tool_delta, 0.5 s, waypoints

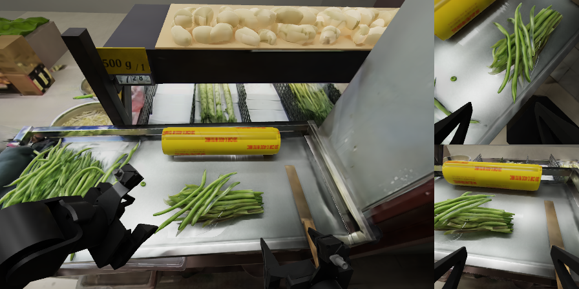R 150 395 77, -17 48 86, 98 0 20, 99. L -137 371 112, 39 83 41, 73 0 -69, 76. Camera 523, 2 79 62, 100 -3 0

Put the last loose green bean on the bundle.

R500500500500500500501 L501495496501501499501
